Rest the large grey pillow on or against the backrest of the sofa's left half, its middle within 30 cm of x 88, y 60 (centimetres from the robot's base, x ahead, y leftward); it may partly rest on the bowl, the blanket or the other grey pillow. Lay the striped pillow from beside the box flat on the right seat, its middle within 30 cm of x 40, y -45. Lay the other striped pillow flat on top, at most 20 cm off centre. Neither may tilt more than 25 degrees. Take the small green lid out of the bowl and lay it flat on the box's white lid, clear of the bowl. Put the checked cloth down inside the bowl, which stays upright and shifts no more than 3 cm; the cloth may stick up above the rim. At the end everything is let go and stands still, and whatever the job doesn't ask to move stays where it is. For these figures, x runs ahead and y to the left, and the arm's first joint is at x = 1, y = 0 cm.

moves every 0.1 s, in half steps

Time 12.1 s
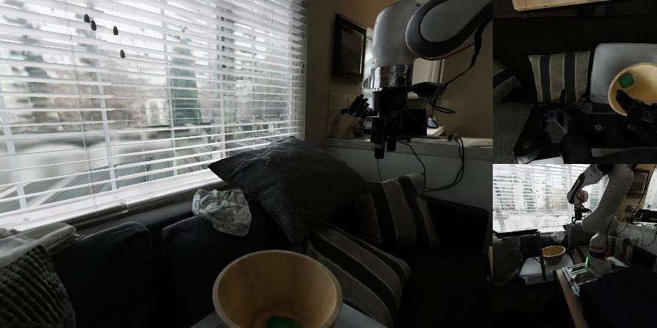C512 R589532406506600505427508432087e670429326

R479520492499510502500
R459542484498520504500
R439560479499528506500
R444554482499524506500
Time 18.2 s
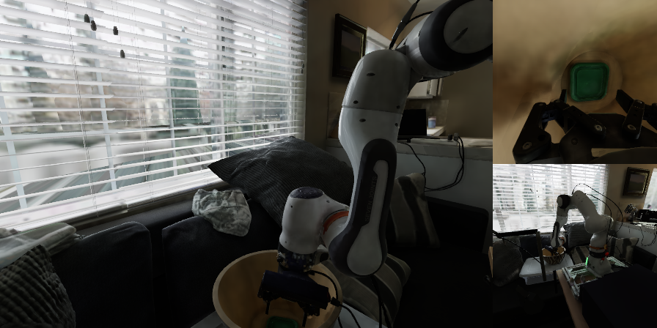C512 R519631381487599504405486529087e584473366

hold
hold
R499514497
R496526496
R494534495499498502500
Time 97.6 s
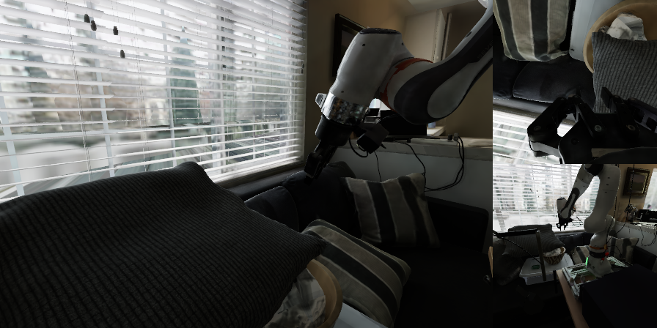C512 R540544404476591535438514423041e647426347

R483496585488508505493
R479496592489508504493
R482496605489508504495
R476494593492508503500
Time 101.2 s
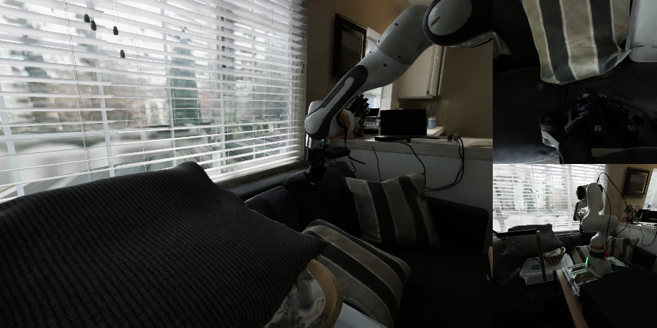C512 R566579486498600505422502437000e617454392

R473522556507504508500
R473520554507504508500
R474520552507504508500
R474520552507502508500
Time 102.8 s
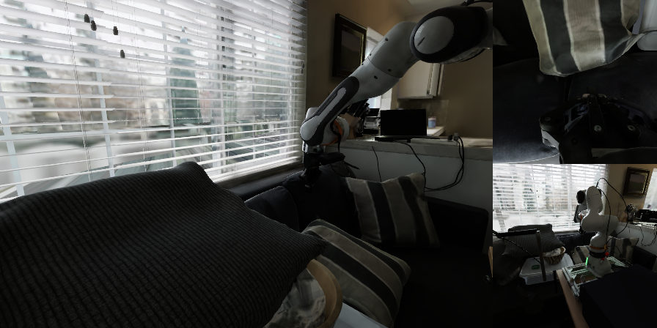C512 R563583494495599509421501438000e615461397

R503498495
R503498495
R503498495
R503498495
R503498495
R503498495
R503498495
R503498495
R503498495
R503498495
R503498495
R502496496
R502496496
R501496498
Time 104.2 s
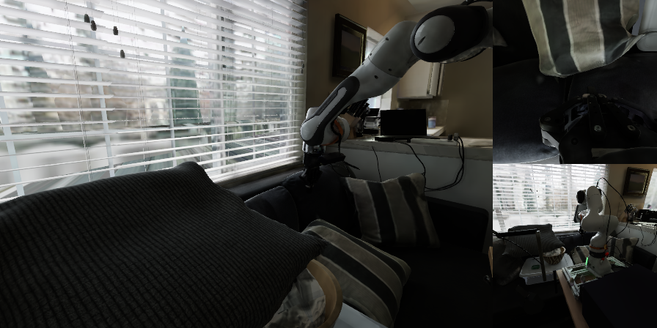C512 R563583493495600508421501438000e615461397

hold
hold
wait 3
R494530504
R488560507
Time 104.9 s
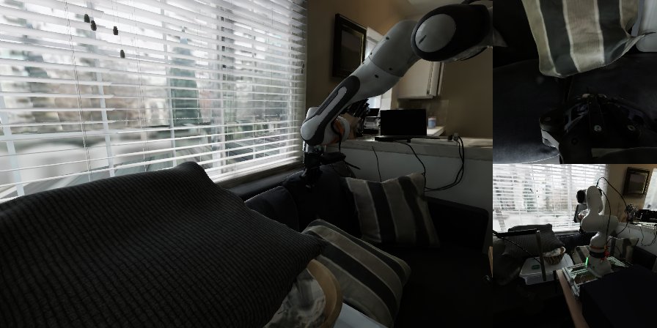C512 R563584493495600508421501438000e615461397

R479586510
R480582513
R473592518
R470594525
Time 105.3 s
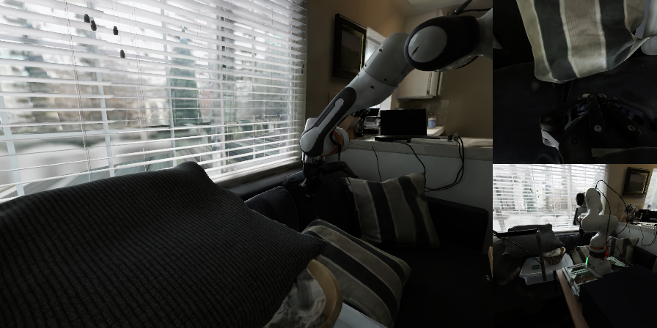C512 R563594491496600508421501438000e612466399

R463602529
R467584531
R469588531
R470594530
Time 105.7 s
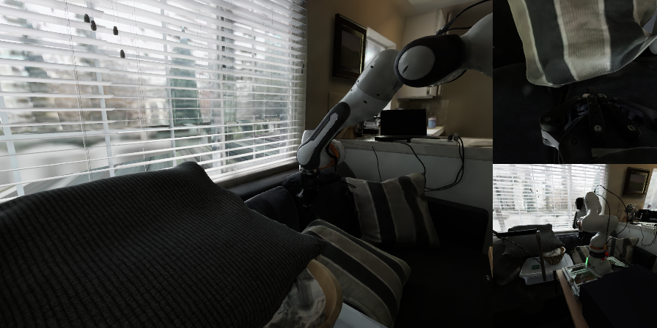C512 R560605492496600508421502438000e609474402

R471594528
R474604525
R479610525
R481600524
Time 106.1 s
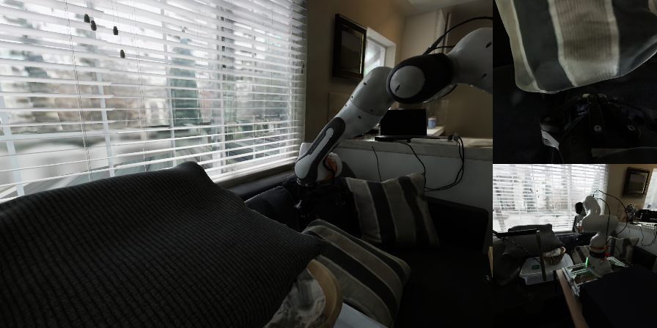C512 R559618492497600508422502438000e607483405

R483586525
R490576524502502505500
R496572522502504505500
R507578517499506506500
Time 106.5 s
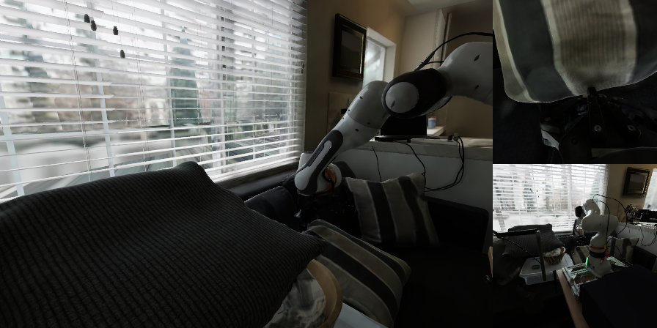C512 R559627493497600508421502438000e606491406

R516586512500508504500
R520592510500508504500
R523596507498508504500
R531614504498508504500
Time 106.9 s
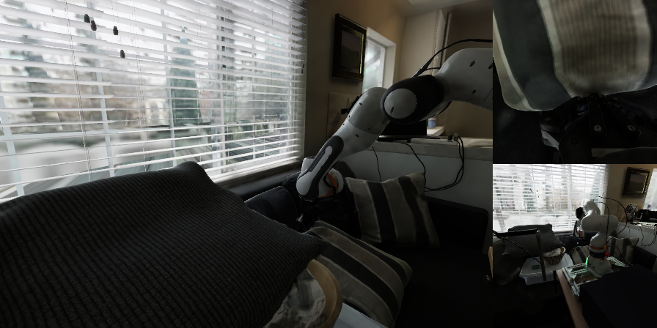C512 R561632493496600508420501440000e607494408

R542632501499510502500
R553646497499510502500
R550638498498508499500
R560644496498508499500
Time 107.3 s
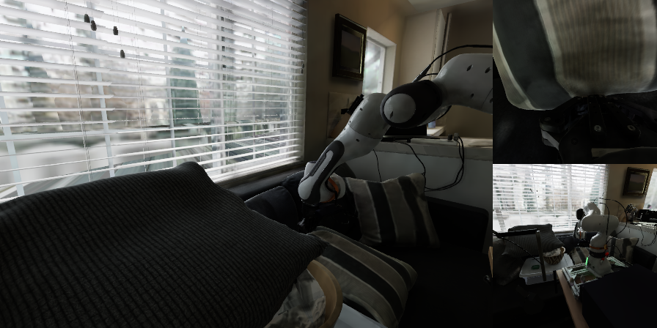C512 R563637493494600508418499443000e608497409

R555632496499506497500
R580628488
R573620487
R589614477
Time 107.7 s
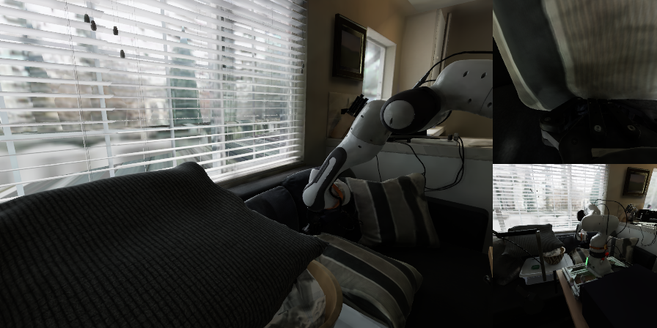C512 R569645492494599508416500446000e610501411

R596592472
R608562471
R588538474
R587526465493496501500
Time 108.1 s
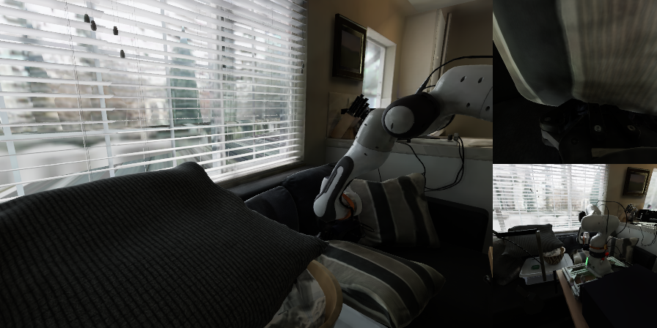C512 R581652492495599511415502447000e613503413

R592522454491496500500
R579520452491496500500
R588520448492496498500
R594522444492494498500
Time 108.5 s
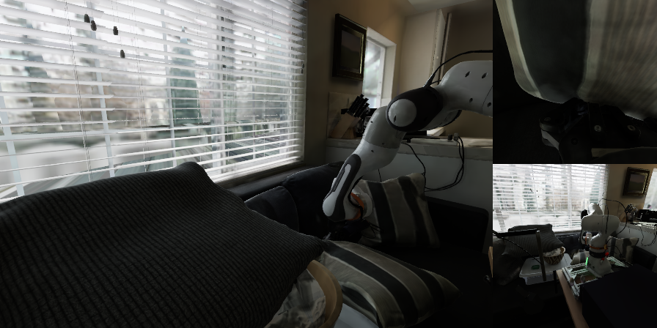C512 R590652490495599511415501448000e617500415

R577520449492494498500
R580520446491494500500
R583520445491494500500
R582520447491494500500
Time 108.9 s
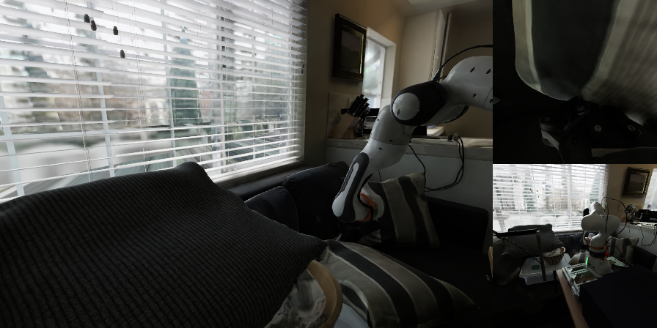C512 R602652487495599511415502448000e623497417

R580520450491494500500
R569518454492494498500
R561516458494494499500
R537494474494494499500
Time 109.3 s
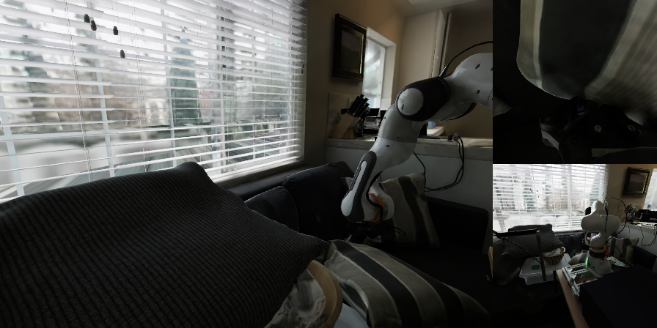C512 R610652484495599510415501448000e627494419

R518470486494494499500
R505424494496492500500
R500384496496492503500
R500350496496492503500
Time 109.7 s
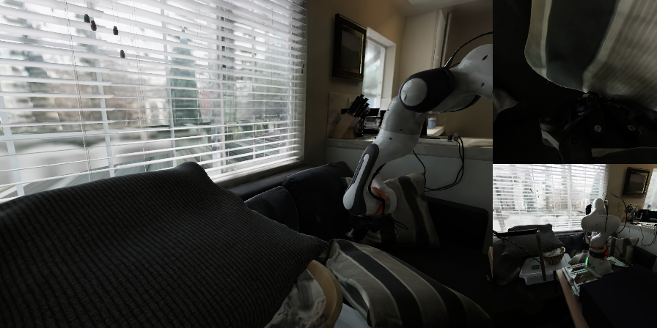C512 R611643485495599512414502448000e629486417

R503334490495492502500
R507328486495492502500
R509330482496494500500
R513334482496494500500
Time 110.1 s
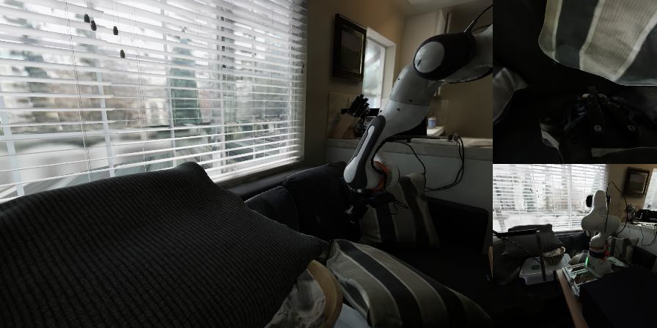C512 R609618487493599513415500448000e631467410

R513338482496494500500e537378425
R512338484496494498500
R512338486496494498500
R513386487
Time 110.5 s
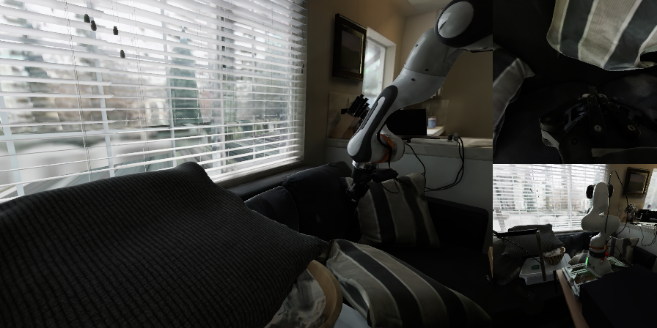C512 R609595487491599514416500446000e635452400

R513434487
R513476487496498496500
R512502490496498496500
R510508494496498496500
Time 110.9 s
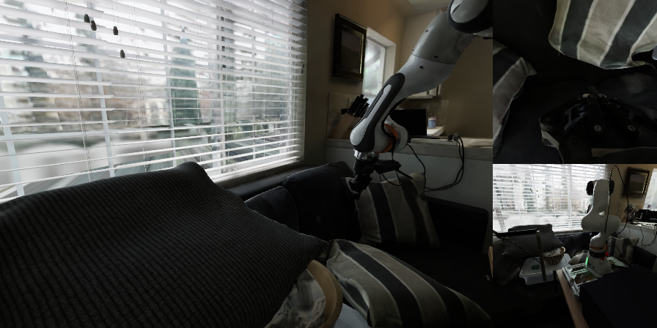C512 R610589486491599513416499446000e637447395

R509504500
R505502503
R504500506
R501500507
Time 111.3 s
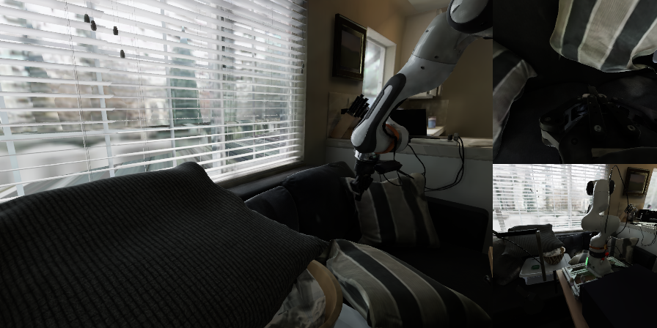C512 R611589485493599512416500445000e637447395

R498498508
R498498508
R497500505
R498502504
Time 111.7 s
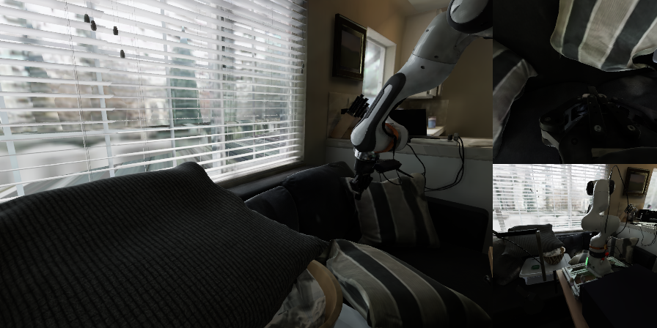C512 R611589486493599512416500445000e637447395

R499504502
R499504502
R499504502
R497504501
R497504501
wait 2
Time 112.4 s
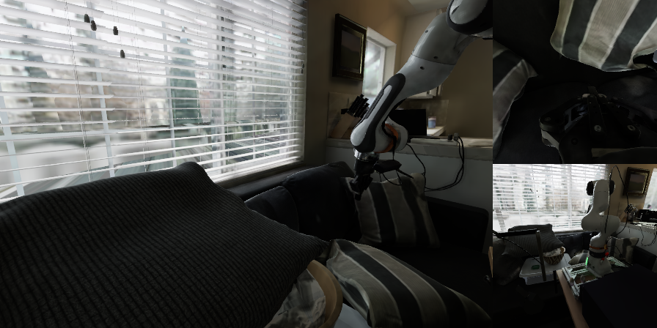C512 R611589486493599511416500445000e637448396

hold
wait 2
R480504477500498500500
R463508453497494501500
R447512431497490501500
